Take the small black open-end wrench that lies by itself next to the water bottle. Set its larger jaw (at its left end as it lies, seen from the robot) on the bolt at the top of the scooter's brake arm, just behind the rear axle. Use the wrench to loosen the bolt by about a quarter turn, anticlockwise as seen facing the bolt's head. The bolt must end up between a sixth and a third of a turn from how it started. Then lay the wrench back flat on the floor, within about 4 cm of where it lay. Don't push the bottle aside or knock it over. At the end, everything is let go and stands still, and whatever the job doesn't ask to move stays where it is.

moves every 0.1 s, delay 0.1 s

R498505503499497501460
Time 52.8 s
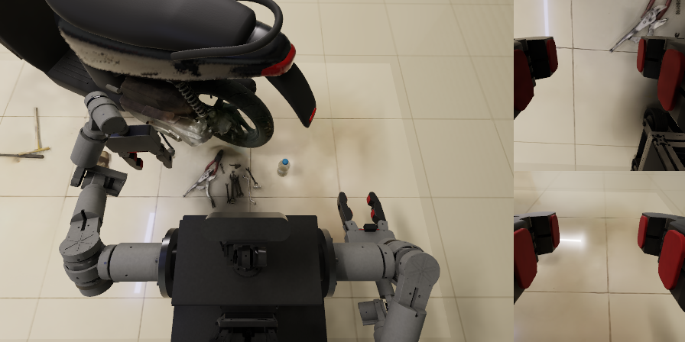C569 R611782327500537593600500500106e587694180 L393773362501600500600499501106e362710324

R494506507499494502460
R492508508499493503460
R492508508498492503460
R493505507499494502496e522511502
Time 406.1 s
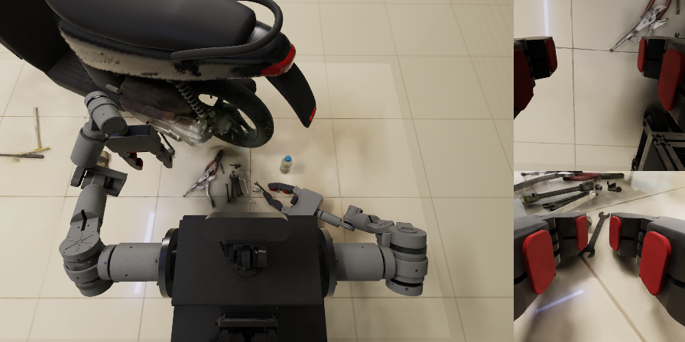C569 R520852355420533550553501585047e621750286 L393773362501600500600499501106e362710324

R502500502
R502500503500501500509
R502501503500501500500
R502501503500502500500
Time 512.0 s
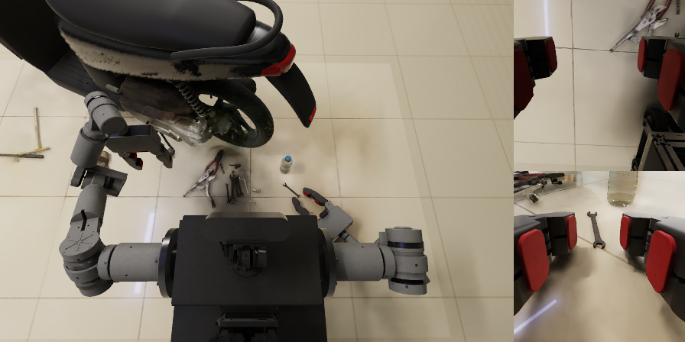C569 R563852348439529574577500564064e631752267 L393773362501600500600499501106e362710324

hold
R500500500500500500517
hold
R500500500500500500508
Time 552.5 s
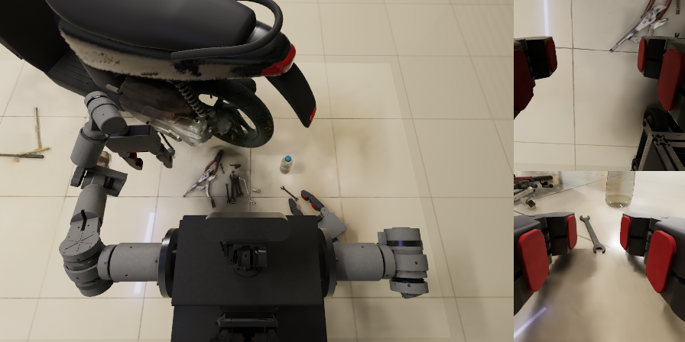C569 R559851345449528582585499553063e629753260 L393773362501600500600499501106e362710324

R500500500500500500505
R500500500500500500513
hold
R500500501500500500509
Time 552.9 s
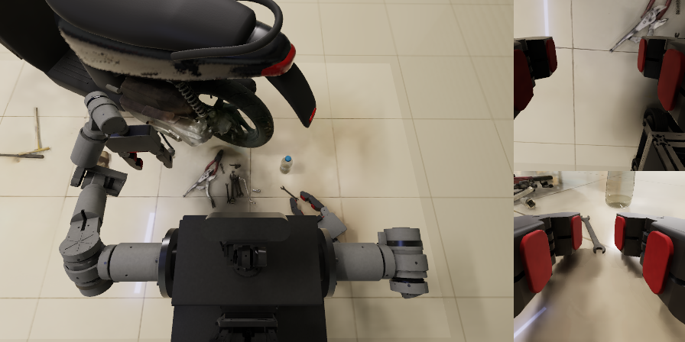C569 R559851345449528582585499553056e629753260 L393773362501600500600499501106e362710324

R500500500500500500506
hold
R500500500500500500514
hold
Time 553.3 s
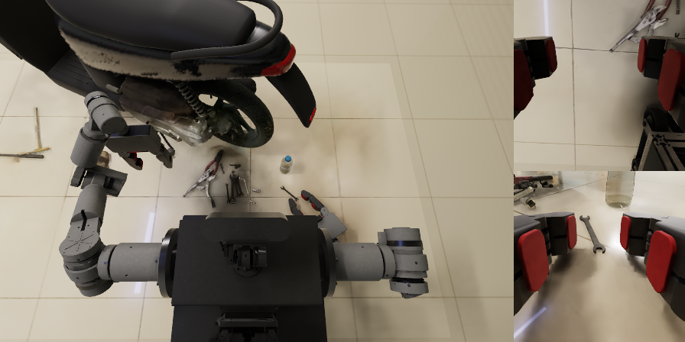C569 R559851345449528582585499553065e629753260 L393773362501600500600499501106e362710324

hold
R500500500500500500517
hold
R500500500500500500506
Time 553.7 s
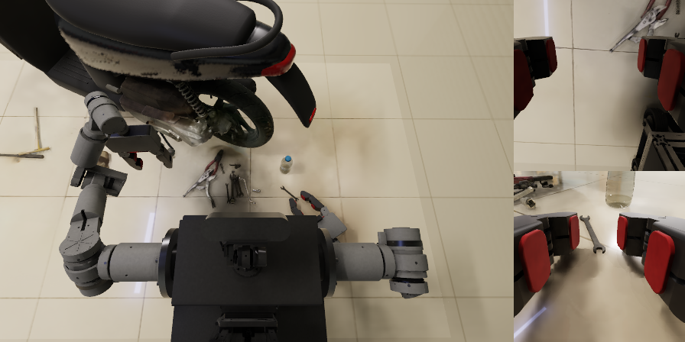C569 R559851345449528582585499553056e629753260 L393773362501600500600499501106e362710324

R500500500500500500511
hold
R500500500500500500511
hold
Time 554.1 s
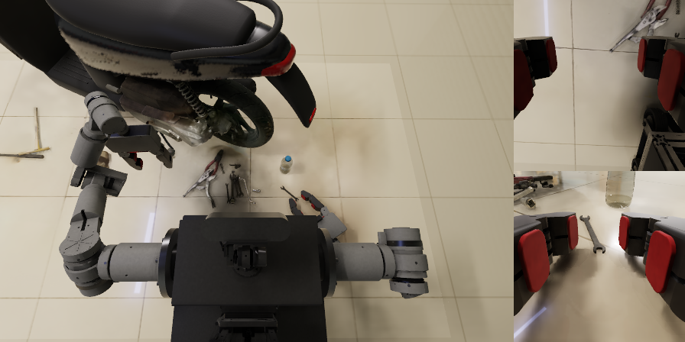C569 R559851345449528582585499553064e629753260 L393773362501600500600499501106e362710324

hold
R500500500500500500514
hold
hold
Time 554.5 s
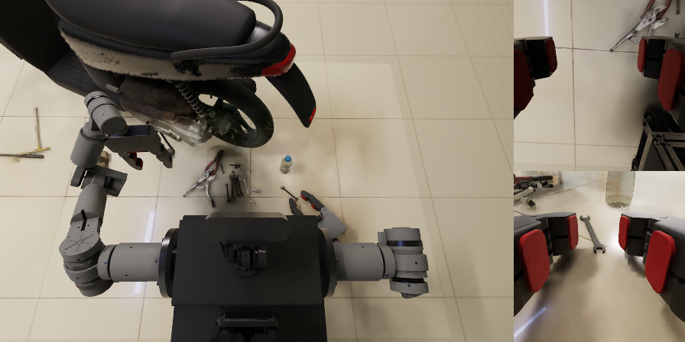C569 R559851345449528582585499553054e629753260 L393773362501600500600499501106e362710324

R500500500500500500516
hold
R500500500500500500509
R500500500500500500506
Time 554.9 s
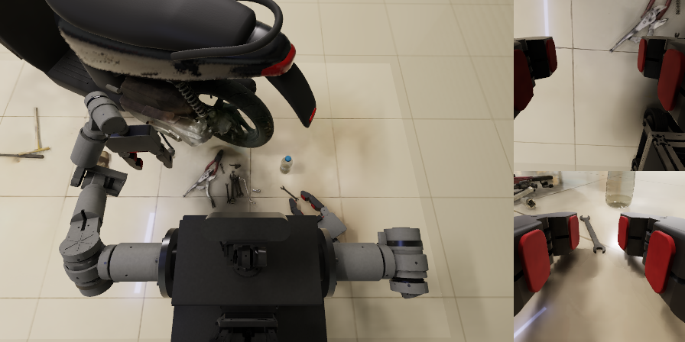C569 R559851345449528582585499553063e629753260 L393773362501600500600499501106e362710324

hold
R500500500500500500515
hold
hold
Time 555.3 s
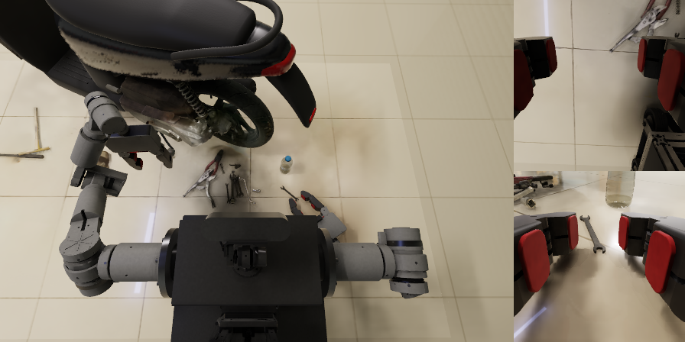C569 R559851345449528582585499553054e629753260 L393773362501600500600499501106e362710324

R500500500500500500517
hold
R500500500500500500508
R500500500500500500507
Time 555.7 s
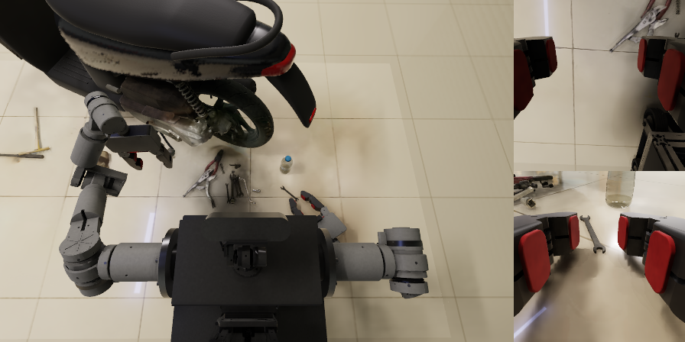C569 R559851345449528582585499553062e629753260 L393773362501600500600499501106e362710324

hold
R500500500500500500512
hold
hold
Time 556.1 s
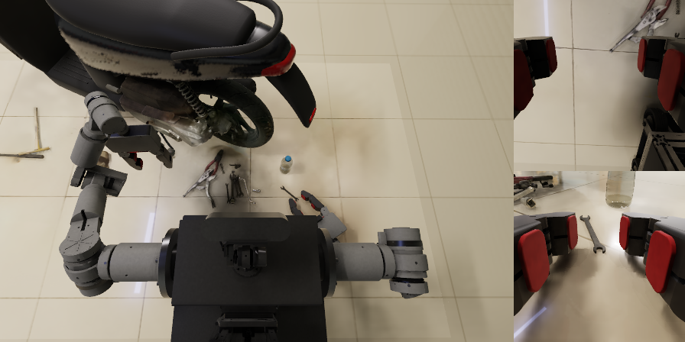C569 R559851345449528582585499553053e629753260 L393773362501600500600499501106e362710324

R500500500500500500514
hold
hold
R500500500500500500515
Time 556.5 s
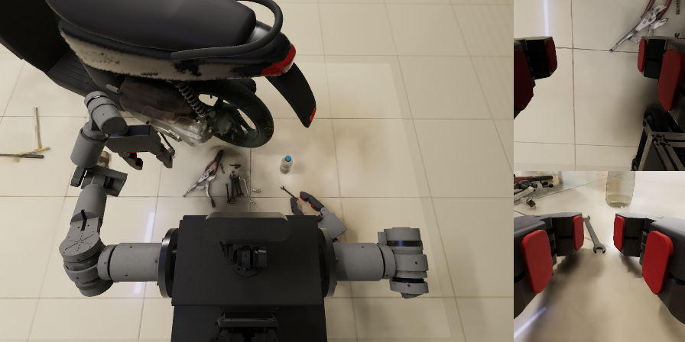C569 R559851345449528582585499553057e629753260 L393773362501600500600499501106e362710324

hold
R500500500500500500508
R500500500500500500506
hold
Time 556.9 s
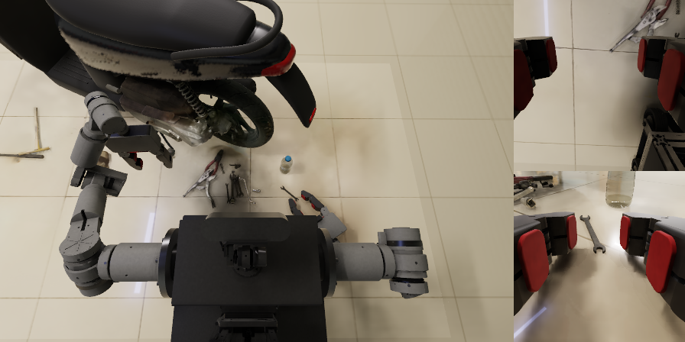C569 R559851345449528582585499553054e629753260 L393773362501600500600499501106e362710324

R500500500500500500516
hold
hold
R500500500500500500516
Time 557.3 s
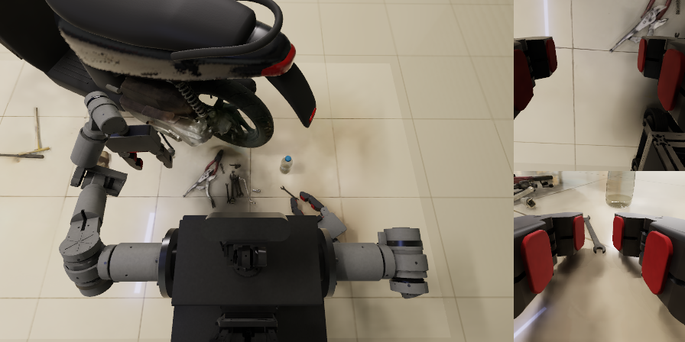C569 R559851345449528581585499553056e629753260 L393773362501600500600499501106e362710324

hold
R500500500500500500509
R500500500500500500506
hold
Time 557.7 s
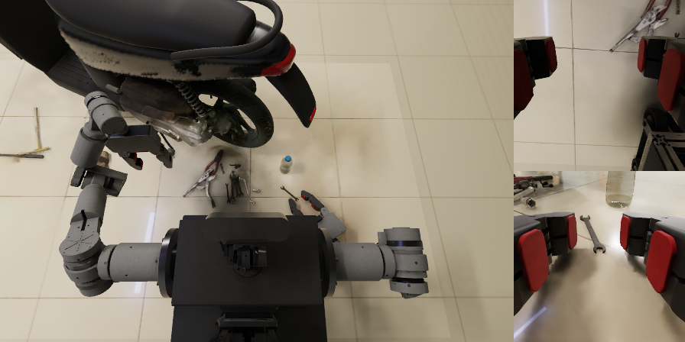C569 R559851345449528582585499553055e629753260 L393773362501600500600499501106e362710324

R501500500500500500515
hold
hold
R500500500500500500516
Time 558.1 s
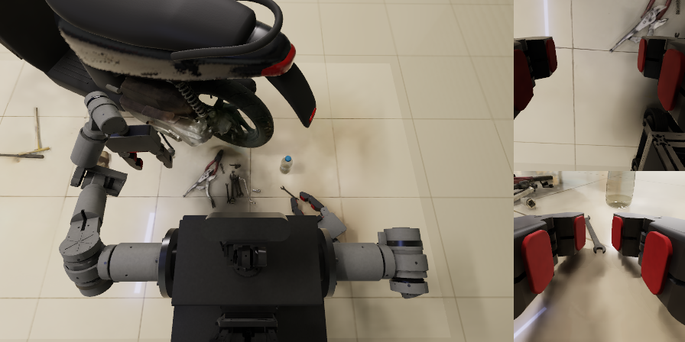C569 R559851345449528581585500553054e629753260 L393773362501600500600499501106e362710324

hold
R499500500500500500506
R500500500500500500512
hold
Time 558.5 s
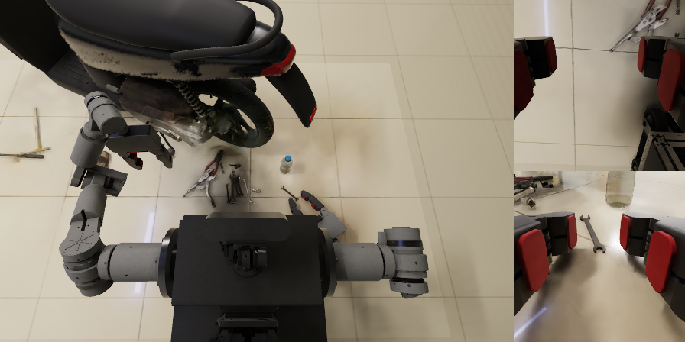C569 R559851345449528582585500553057e629753260 L393773362501600500600499501106e362710324

R500500500500500500511
hold
hold
R500500500500500500514
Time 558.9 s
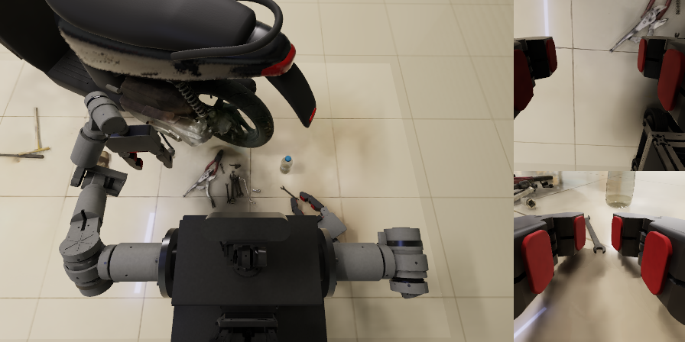C569 R559851345449528582585500553054e629753260 L393773362501600500600499501106e362710324

hold
hold
R500500500500500500516
hold
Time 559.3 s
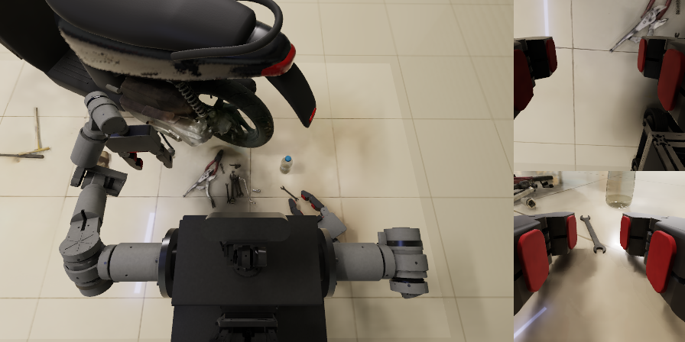C569 R559851345449528581585500553060e629753260 L393773362501600500600499501106e362710324

R501499499500494500509
R502499498500489500506
R503499498500489500500
R502500500500494500516
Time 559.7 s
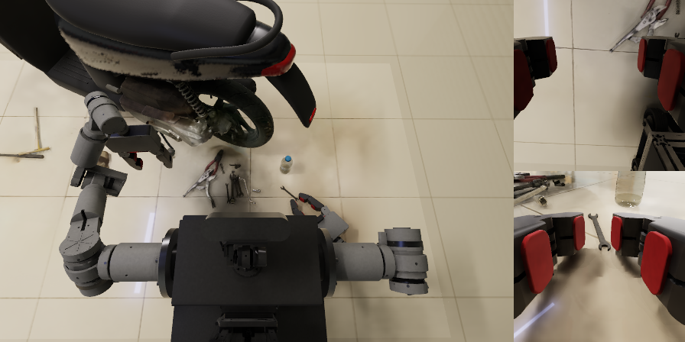C569 R559851343441528576579500561054e630752263 L393773362501600500600499501106e362710324

R500502499
R499503499
R499502499500500500516
R500502500
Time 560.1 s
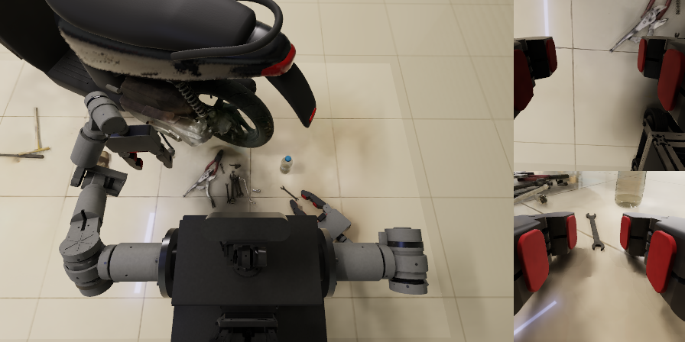C569 R560851344439528574577500564060e630752264 L393773362501600500600499501106e362710324

R500502500500500500509
R499503500500500500507
R499503500
R500503500500500500514
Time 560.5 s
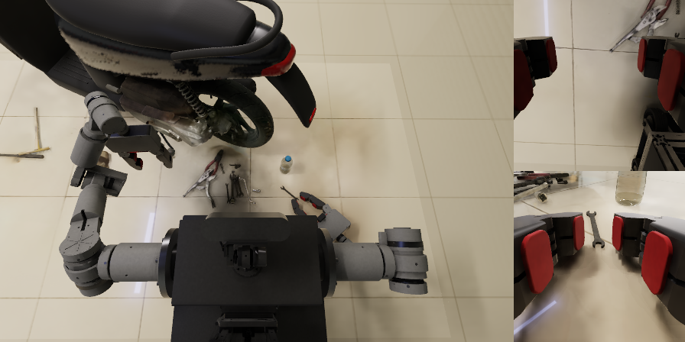C569 R560852344439528574577500564055e628753264 L393773362501600500600499501106e362710324

R500503500
R499502500
R499501500500500500517
R500502499
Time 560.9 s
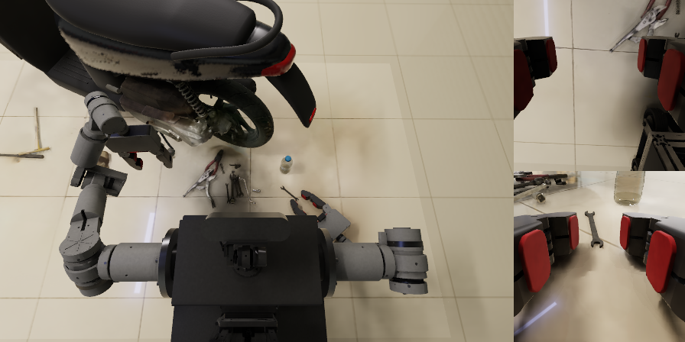C569 R560853345439527575578500563057e626754263 L393773362501600500600499501106e362710324

R500502499500500500509
hold
R500500500500500500505
hold
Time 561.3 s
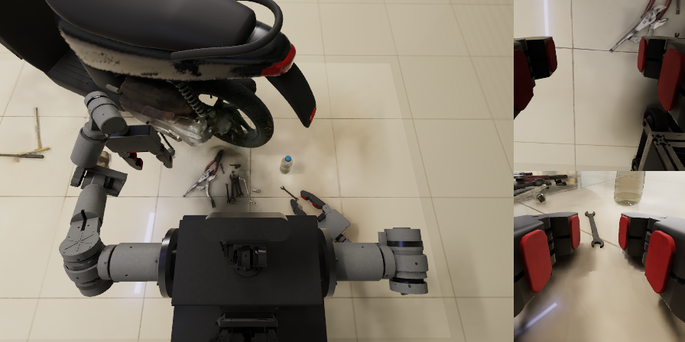C569 R560853345439527575578501563061e624755262 L393773362501600500600499501106e362710324

hold
R500502500
R500502500
Re502499501
R500502499
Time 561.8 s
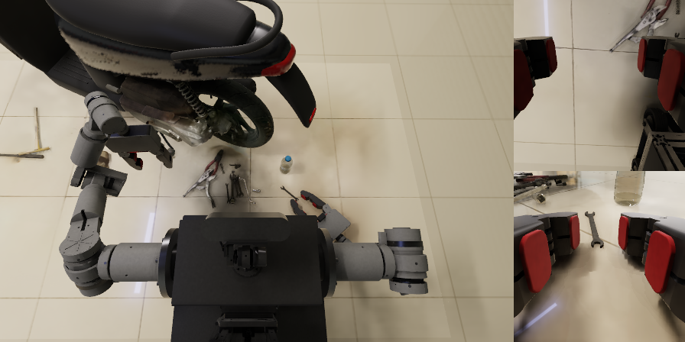C569 R560853345439527575578501563061e624755262 L393773362501600500600499501106e362710324

R500502499
hold
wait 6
R500502500499500499460
R500502500499500500460
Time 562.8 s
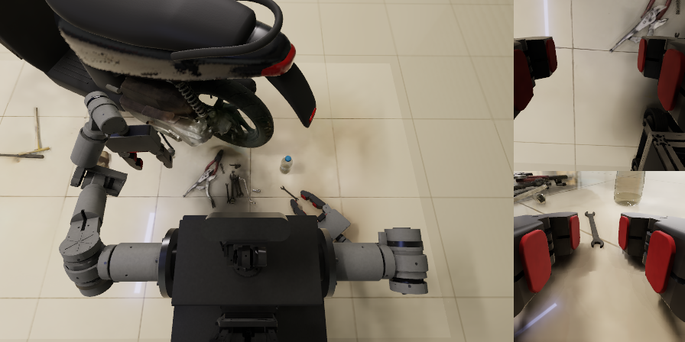C569 R560852345439526575578500563034e624755262 L393773362501600500600499501106e362710324

R500500500500500500500
R500500500500500500500
R500502499499500500489
hold
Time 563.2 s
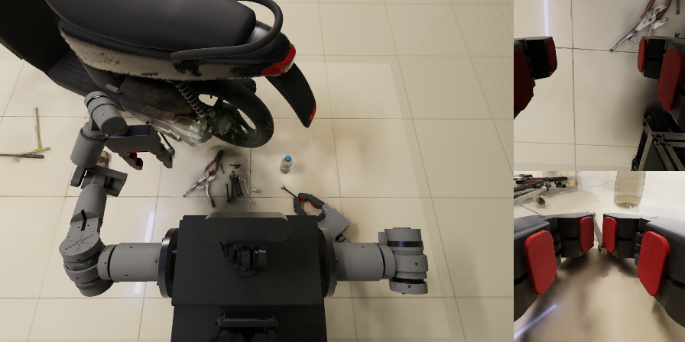C569 R559852345439526575578501563010e624755263 L393773362501600500600499501106e362710324

R500500500500500500508
R500501500500500500507
hold
hold
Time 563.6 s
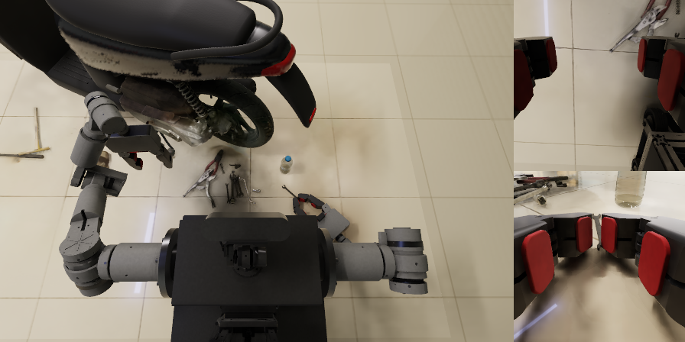C569 R559852345439526575578501563010e624755263 L393773362501600500600499501106e362710324

hold
R500500500500500500507
R500500500500500500507
hold
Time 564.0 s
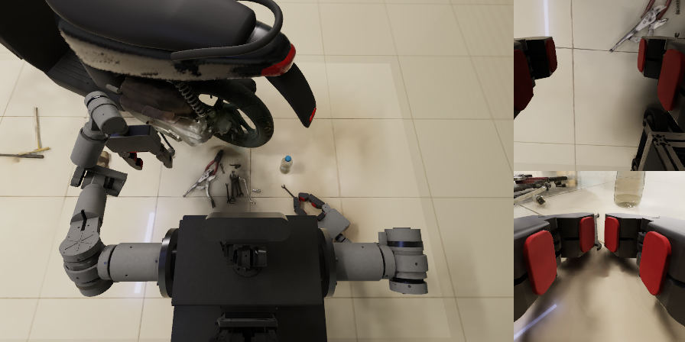C569 R559852345439526575578501563014e624755263 L393773362501600500600499501106e362710324

hold
hold
R500500500500500500506
R500501500500500500508
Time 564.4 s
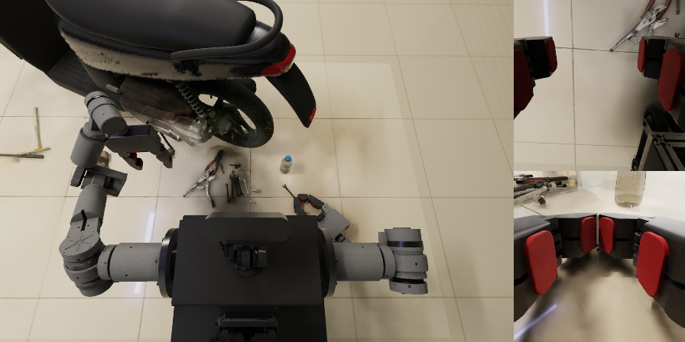C569 R559852345439526575578501563005e624755263 L393773362501600500600499501106e362710324

R500501500500500500507
hold
hold
hold
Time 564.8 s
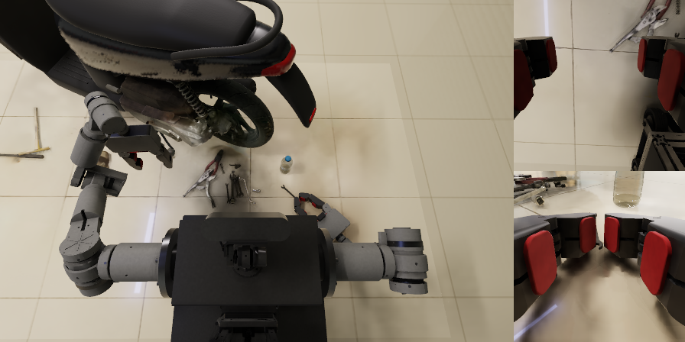C569 R560852346439526575578501563009e624755263 L393773362501600500600499501106e362710324

R500500499500500500505
R500500499500500500508
R500500500500500500507
hold
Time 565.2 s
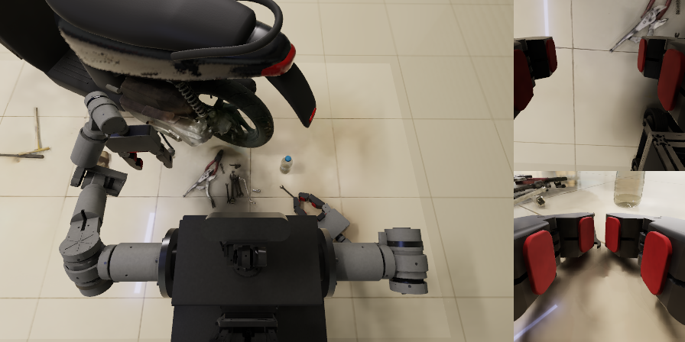C569 R559852345439526575578502563015e624755262 L393773362501600500600499501106e362710324

hold
hold
R500500500500500500507
R500501500500500500508
